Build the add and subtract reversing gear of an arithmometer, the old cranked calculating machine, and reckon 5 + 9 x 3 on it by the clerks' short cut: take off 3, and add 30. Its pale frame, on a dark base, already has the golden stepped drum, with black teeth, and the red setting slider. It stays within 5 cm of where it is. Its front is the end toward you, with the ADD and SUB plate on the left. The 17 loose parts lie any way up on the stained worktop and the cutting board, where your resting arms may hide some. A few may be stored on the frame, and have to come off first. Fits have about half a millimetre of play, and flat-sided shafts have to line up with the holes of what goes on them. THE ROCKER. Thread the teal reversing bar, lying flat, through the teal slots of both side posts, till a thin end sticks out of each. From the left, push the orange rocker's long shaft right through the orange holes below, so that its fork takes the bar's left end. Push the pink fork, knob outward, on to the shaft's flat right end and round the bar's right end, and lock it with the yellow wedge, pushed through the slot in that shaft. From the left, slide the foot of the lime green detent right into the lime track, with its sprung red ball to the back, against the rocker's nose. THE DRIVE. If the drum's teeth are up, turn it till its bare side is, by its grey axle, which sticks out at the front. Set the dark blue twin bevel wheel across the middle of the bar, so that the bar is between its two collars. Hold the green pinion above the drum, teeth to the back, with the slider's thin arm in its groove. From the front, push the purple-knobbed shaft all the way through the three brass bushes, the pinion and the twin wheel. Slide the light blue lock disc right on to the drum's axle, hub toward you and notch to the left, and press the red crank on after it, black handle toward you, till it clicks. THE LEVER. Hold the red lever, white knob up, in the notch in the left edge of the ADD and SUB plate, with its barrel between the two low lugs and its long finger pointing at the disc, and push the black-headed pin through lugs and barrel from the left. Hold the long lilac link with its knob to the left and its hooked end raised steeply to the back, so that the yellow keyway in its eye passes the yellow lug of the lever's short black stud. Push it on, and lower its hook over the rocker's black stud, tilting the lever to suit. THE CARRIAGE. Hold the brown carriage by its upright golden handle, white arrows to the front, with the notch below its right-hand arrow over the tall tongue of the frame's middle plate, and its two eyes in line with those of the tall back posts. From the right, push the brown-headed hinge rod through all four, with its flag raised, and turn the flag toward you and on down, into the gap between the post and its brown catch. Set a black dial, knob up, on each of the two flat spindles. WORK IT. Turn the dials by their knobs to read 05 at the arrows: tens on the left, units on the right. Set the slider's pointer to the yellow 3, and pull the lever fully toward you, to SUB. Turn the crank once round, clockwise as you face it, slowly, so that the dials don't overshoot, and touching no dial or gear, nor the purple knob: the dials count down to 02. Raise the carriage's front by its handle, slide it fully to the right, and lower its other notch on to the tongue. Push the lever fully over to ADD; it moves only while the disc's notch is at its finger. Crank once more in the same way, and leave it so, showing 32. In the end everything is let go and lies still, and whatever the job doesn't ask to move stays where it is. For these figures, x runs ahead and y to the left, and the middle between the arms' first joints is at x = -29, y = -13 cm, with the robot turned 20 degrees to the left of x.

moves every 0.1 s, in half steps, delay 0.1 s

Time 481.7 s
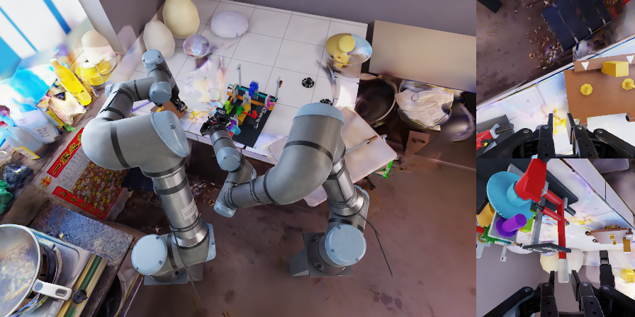C562 R468724420473539588407512466027 L427742445509599504430503572021

L482496505500478503500
L483496504499480501500
L486498504499484501500
L489498503499486501500
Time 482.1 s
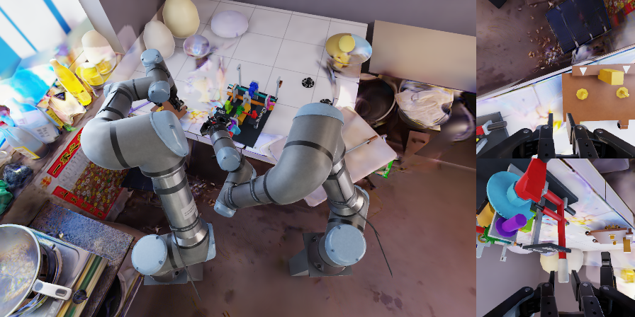C562 R468724420473539588407512466027 L424742445508600505424503565021

L489500503499488501500
L490500502499488501500
L490502502499488501500
L492502501499490501500
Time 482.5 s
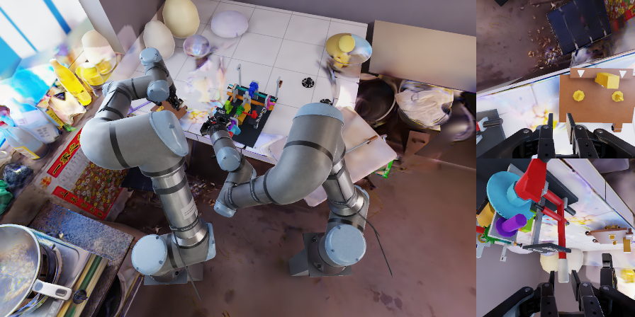C562 R468724420473539588407512466027 L423741446507600505421502561021

L492504501499490501500
L492504501499490501500
L493504502499490501500
L493504502500490500500
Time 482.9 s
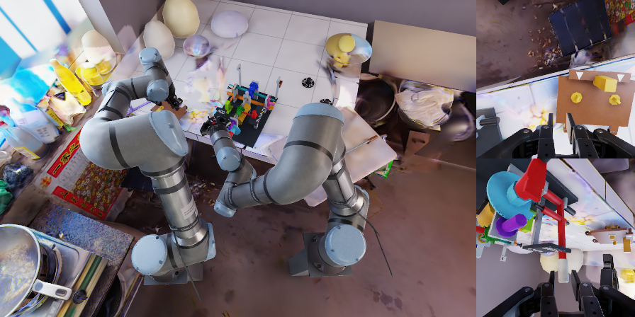C562 R468724420473539588407512466027 L422741446506600505418502557021

L493504502500492500500
L493504502500492500500
L493504502500492500500
L493504502499492501500
